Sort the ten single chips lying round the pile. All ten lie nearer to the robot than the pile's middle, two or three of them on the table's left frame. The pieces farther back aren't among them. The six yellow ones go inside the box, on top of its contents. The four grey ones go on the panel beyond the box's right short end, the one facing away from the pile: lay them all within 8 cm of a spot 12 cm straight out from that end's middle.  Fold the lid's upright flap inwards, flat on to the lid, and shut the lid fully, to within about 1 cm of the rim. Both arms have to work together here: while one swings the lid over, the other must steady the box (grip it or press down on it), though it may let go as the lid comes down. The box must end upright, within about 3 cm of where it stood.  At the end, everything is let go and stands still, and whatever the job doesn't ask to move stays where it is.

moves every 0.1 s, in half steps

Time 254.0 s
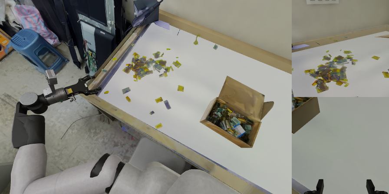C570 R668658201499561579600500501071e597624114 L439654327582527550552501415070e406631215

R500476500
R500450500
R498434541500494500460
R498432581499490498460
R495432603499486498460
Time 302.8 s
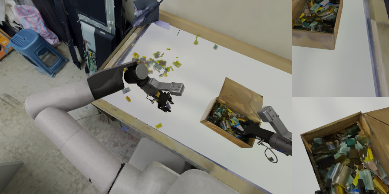C570 R606662276469582548584500554042e640617166 L532666298562574473459500409036e418608279

R483498511 L479502503499498498500
R482500513e503492516 L476502505
R478498515e504492518 L471504505500498500500
R480498514502496499500 L471502505
R478498513 L471502505499498498500
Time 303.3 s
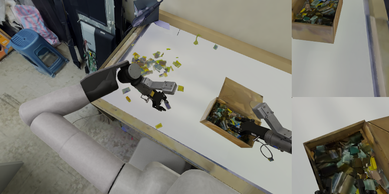C570 R602661279468582548584500555042e641617170 L525666299562573474460501408036e414609274

R478500513 L471502505
R478500513499496498500 L470504506500496500500
R483500511 L480502505
R484500512 L481502503
R482500513e503488519 L475502503
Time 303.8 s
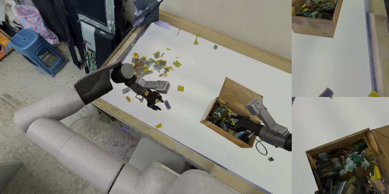C570 R598662282468582548583500556042e642618175 L519667300563573475462501408036e411611269

R478500513498496501500e502486521 L471502505499498498500
R480498514 L470502508
R478498515 L470504508500496500500
R478500513500496500500 L470504508
R478500515 L471504505499496498500
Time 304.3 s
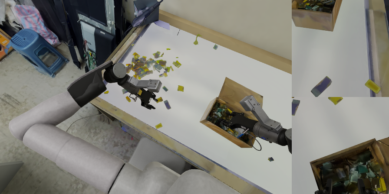C570 R593661286467582547582500558042e642616181 L512668302564573476464501407036e408612264

R485500510e500486513 L480502505
R484500508e502482513 L478504504
R486498513 L473504504500498500500
R478500515502496499500 L470504508
R478502513 L472502507500496500500
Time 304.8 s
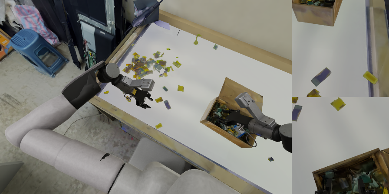C570 R589661289466582547581500559042e642615185 L506668303565573477466501406036e406613259

R479502512 L470502508
R478502513e498482523 L470502506499496498500
R478500513498496501500e498476523 L470504506
R487498511 L479504503
R486500512 L480502505500496500500
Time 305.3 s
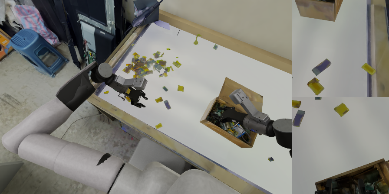C570 R585661292465582546580500560042e641612189 L500669305566572478468501405036e405614255

R481502511 L474502506
R479504512500496500500e497482521 L470504506500494500500
R478502513e495478522 L470504506500494500500
R483500515 L470504506499496498500e495486485
R480500514 L470504508499496498500e496482487
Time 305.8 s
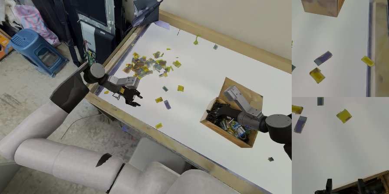C570 R580662296465581546579500561042e640610195 L492670307567572481472501404036e404614251

R479504512499496498500 L469506504498494501500
R484504508e495482518 L479504502
R484504508e495478516 L479502503
R486502513 L474502506500496500500
R480504514 L470504508500494500500
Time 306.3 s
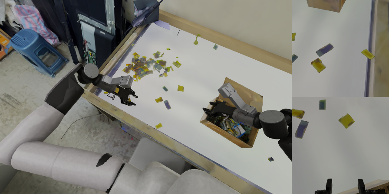C570 R576662299465582545579500562042e639607200 L486670308568572483475501403036e403613248

R479506512500496500500 L470504506500494500500e497482486
R478508511 L470504506e497478488
R479508512e491482522 L469506504498494501500
R478508513499496498500e490478525 L469504504497494499500
R489504510 L479502503
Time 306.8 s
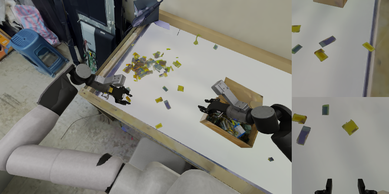C570 R571664302463582544577500563042e637606205 L479671309568572486479500402036e402610245

R487504509 L479504503500496500500
R483508511 L475504503500494500500e499478489
R479510512498498501500 L469504504499494498500e499474489
R479510512e490486520 L468506502498494501500
R478510511500496500500e490484520 L469506504498494501500
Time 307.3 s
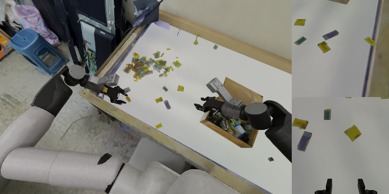C570 R567665305462582544576501564042e635605209 L472672311569571489484500401036e402607243

R481508511 L470502506500494500500
R482508513 L470504506500494500500
R487508509 L479504503e501478497
R486508507498496501500 L479502503499494498500e502472499
R482510509 L472506502500494500500
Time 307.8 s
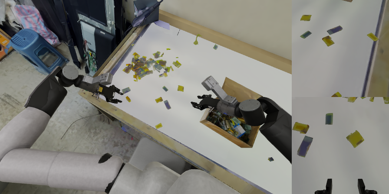C570 R563667308462582543575500566042e633604214 L466672312570571492488501401036e402604241

R479512512 L468506502500492500500
R478512511 L470504506500492500500
R478512511500496500500e487492520 L470504506499494498500
R479510512e486490520 L471504505499494498500e503478501
R483510511 L470504506498492501500e503474501
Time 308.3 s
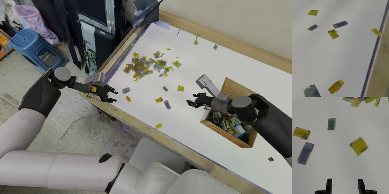C570 R559669312461582543574500567042e630604218 L459673314571570497494501400036e402601240

R487506509 L476506501
R486508507 L477502502500494500500
R483510511499498498500 L473502504501494497500
R478512511 L470504506500492500500e503482501
R478512511500496500500 L470504506500492500500e504478503
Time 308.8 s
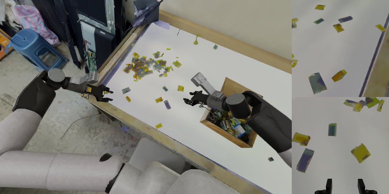C570 R555671315461582543574500568042e628604223 L453674316571570501500501400036e403598240

R480512510 L469504504498492501500
R481512511 L469504504498492501500
R479512512499496498500 L469504504500492500500
R486510507 L477504502
R486510507 L477504502499494498500e504482507
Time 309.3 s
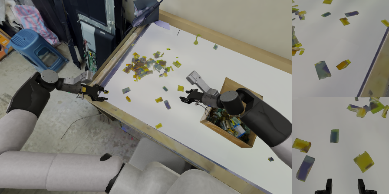C570 R551672318460582542572500569042e625605227 L446675317571570505506501400036e403597239

R482510509 L475502503499494498500e506478508
R478512511500496500500 L468508502499492503500
R478512511 L471504505500492500500
R481512511 L470502506500492500500
R480512510 L470504506500492500500
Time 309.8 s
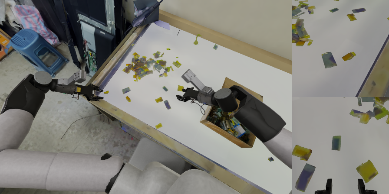C570 R546675321460581541571500570042e621606230 L439675319571570510513501401036e404594240

R483512511499498498500 L473504504499492498500
R486510507 L479502502499494498500e504484509
R486508507 L482502504500494500500e505482511
R486508507500496500500 L479506502499494503500
R486508507 L481504503500494500500
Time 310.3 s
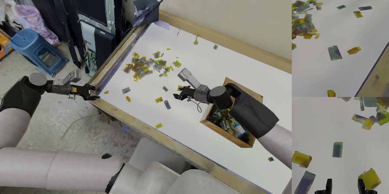C570 R543676323459581541570500571042e618607233 L434676320570570513518500402036e404592242

R489510505 L481502503
R488508503 L483502502500496500500
R490508503 L487502502500494500500e504488507
R491506504 L488500503e504486509
R491506504 L486502498
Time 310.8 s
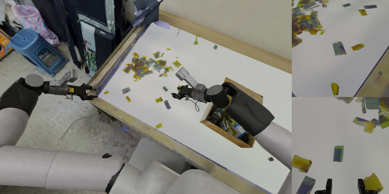C570 R541677325459582541570500571042e616608235 L430676321570570516522500402036e405591243

R493506504499498498500 L489502501500496500500
R492506502 L492502502
R492506502 L489502501
R492506502 L489500501500496500500
R493506504 L492500502e504490509
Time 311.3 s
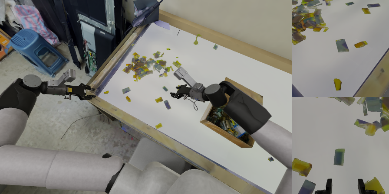C570 R539678326459582540570500572042e615608237 L428677321569570518525501403036e405591243

R493506504500498500500 L491500500e505488511
R492506502 L488504499500498500500
R494506501 L489502501500496500500
R492506502 L489502501
R494506501 L490502503499496498500
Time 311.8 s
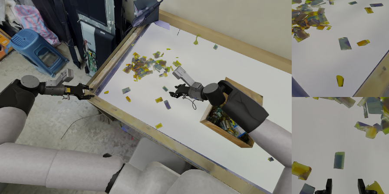C570 R538678327458582540569500572042e613609238 L426677322569570520527501404036e405589244

R496506500 L496502500
R497504499
R497504499
R498504496
R498504496
hold
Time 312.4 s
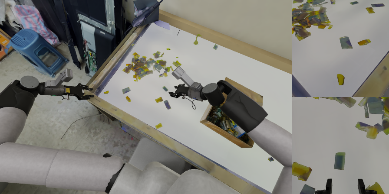C570 R538679327459582540569500572042e613609238 L425677322569569520528500404036e405590245

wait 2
R493502504500498500506 L511502504500502500506
R487504506500498500506 L521506506500502500506
R487506509 L529508508
R492504506 L520506504
R494504505 L518506505
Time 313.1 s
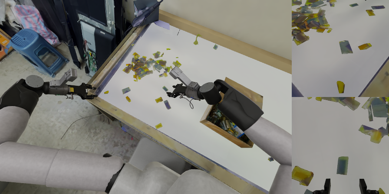C570 R535680328458582539568500573047e611609240 L430678323570569520528500404042e405590245

R491504509 L521510507499502503500
R487506509 L530510507
R492504506 L520506504
R492504506 L518506505
R491504509 L521508507e504496513
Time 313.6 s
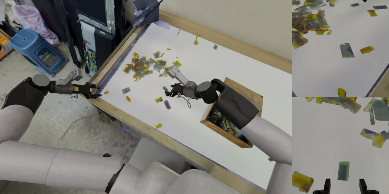C570 R532681330458582539568500573048e608610241 L435680325569570520527501404042e405590246

R488504508 L527508505500504500500e505496515
R492504506 L519508502
R494504505 L518508505
R495504507 L518508505
R495504507 L517506503
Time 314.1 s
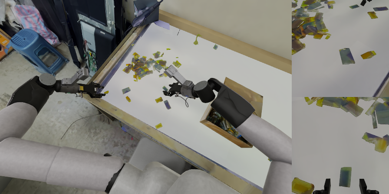C570 R530682331458582540568500573048e606611243 L440681326569569519526501403042e406590248

R494502505 L515506504
R494502505 L513506505
R495502504e495514503 L512506503
R497502504e496514502 L507504501
R496504502 L504506500
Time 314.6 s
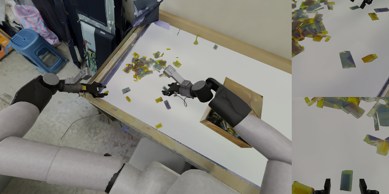C570 R529683331458582540568500573048e605613243 L442682327570569519525501403042e406590249

R498506505 L503510501
R498506505 L504512500
R497508504 L504512498
R499510503 L502512499
R499510503 L504512498
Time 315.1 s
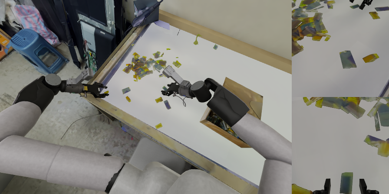C570 R528685332458582540568500573048e604614244 L443684327570569519525501403042e406591250

R499508503 L502512499
R499508503 L502512499
R499510503 L500512500
R499510503 L500512500
R500508500e497516499 L498508501
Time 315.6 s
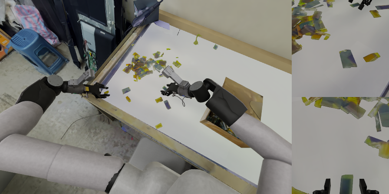C570 R527686333458581540568499573048e603615244 L444686327570569519525501403042e406592251

R502508499e499516498 L497506499
R501508497 L497506499
R505508496497500499460 L497506499498502501460
R505510496497500499460 L498506496498502501460
R505508497497500499466 L498506496498500501471
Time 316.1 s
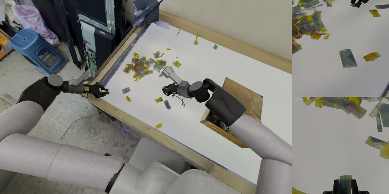C570 R527687333458581540568500573020e603617244 L444686328570569518525501403017e406593251

R504506498497500499482 L499504498500500500484
R504506498499500498482 L499504498500500500484
R504506498499500498482 L499504498498500501484
R504506498 L499504498
R504506498 L499504498
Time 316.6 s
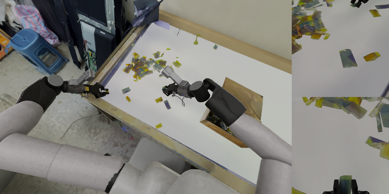C570 R527687333457581540568500573020e603617244 L444686328570569518525501403017e406593251

R504506498 L499504498
R504506498 L499504498
R504506498 L499504498
R504506498 L499504498
R504482498 L499478498
R504456498 L499454498
R535432481500506500490 L538434490502510499490
R569422464503510501490 L578428482504518498490
R588424457503512501490 L597426475504522498490
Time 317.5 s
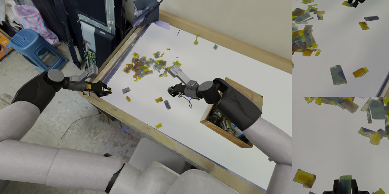C570 R536676327460583540571500570020e612611238 L453675324570570512517499402017e406588246

R587424455503512501490 L597426475502524499490
R584422454503512501490 L597426475502524499490
R586422453503512501490 L597426475504524498490
R586422453503512501490e556448424 L596426473504524498490e493516495
R587422455503512501490e550440420 L596426473502522499490e493526504
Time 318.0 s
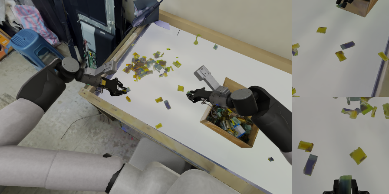C570 R557658313463582543578502563019e628603221 L477658316571570498498499400017e406587244

R590422456505512497490 L599422474503524496490
R588424452504512498490 L596424473504524498490
R585422451502512499490 L596428473504524498490
R586420453503512501490e521452412 L598426472503524496490
R550448475504508500490e509460442 L559454484503514496490
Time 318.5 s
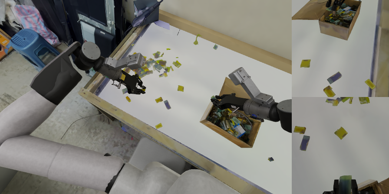C570 R577642301468582547584501555019e636594202 L500641310570570485479500402017e406595252

R522476496504504498490 L520482495503506496490
R500496500
R501496502
R501494502
R501496502
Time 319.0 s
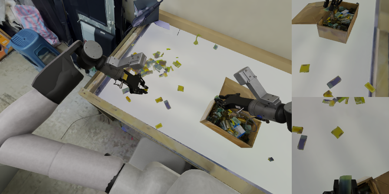C570 R579641301469582548584500554019e637592199 L501640309570569484478500402017e406596253

hold
hold
R504498500501502502490e504506494
R520498499504502507490e510522480
R544502494506504513490e520542459
R571510485508506516490e525560437
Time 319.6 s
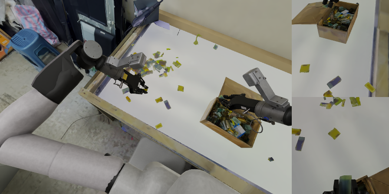C570 R585640301465578551585502553019e639597193 L501639309571569484478500402017e406596253

R595518471510510515490e524568417
R618532455506514513490e516568401
R633544435504514507490e504560391
R639552416498516501490e495546385
R638558399493516495490e485530387
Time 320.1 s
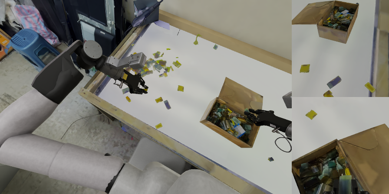C570 R616648286468575558589504545019e641611169 L501639309571569484478500402017e406596254

R623554393488514490490e478516397
R602548394486512489490e476504414
R575536412488510490490e478498433
R545522442493506495490e484496459
R517510476e494498483
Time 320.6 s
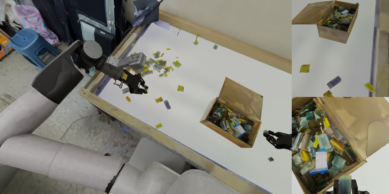C570 R636657266478582554593500538019e636612152 L501639309571569484478500402017e406596254

R502502495
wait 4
R502502499e500500500
R511508499e500502500
R521516498501502502490e499502498
R530522497e498504496
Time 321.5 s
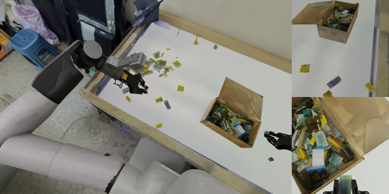C570 R639659265478581554593500537019e636612152 L501639309571569484478500402017e406596254

R539530492502502504490e498504496
R545536487503502505490e497506495
R552544479e496506493
R557550475e497506495
R558554469499504503490e496504493
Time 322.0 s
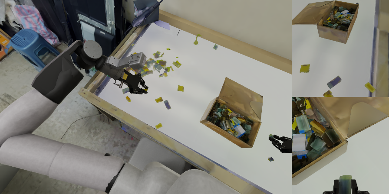C570 R651668262477579556593501537019e636613150 L501639309571569484478500402017e406596254

R559556462e496504493
R558554456497502499490e496502493
R555554453e497504495
R550550451496500497490e497502495
R545546451e498502496
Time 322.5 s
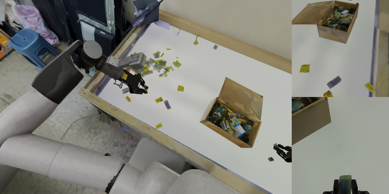C570 R664680251478580556593501537019e635612149 L501639309571569484478500402017e406596254

R539538456495500498490e498504496
R533530462e499504498
R523522473497500499490e499502498
R512514483e499502498
R505506493e499502498
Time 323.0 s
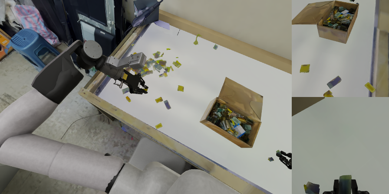C570 R670686244478582553593501537019e635612149 L501639309571569484478500402017e406596254

hold
hold
hold
hold
L504500503e501504506
L512502505498500496490e502514513
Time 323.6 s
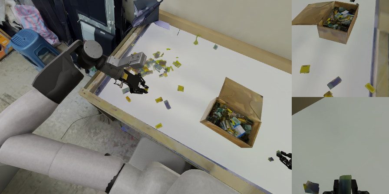C570 R670686244478582553593501537019e635612149 L502639310571569484478500403017e406597255

L522506509496500491490e502526523
L534510515493502486490e505536533
L547510519491502482490e511546546
L562512518489504478490e517554554
L577514516487506478490e527558565
